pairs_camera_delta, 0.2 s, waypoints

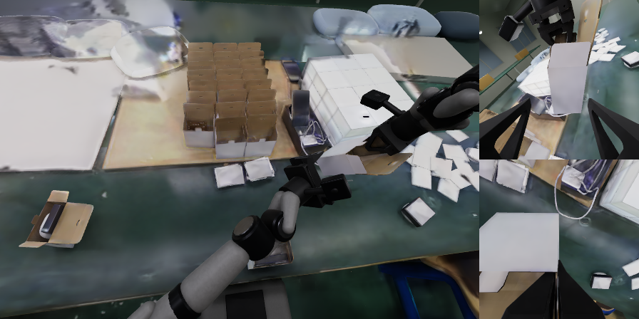R 336 -32 533, -19 36 91, 81 -46 35, 2. L 207 21 502, 77 -45 45, 45 88 12, 76. Camera 694, 10 -49 -87

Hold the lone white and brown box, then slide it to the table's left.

R: position x=-2 y=-2 z=-1 rotation rx=+0.8 ry=-0.8 rz=+0.2 grip=-2 | L: position x=-1 y=+0 z=+0 grip=+2
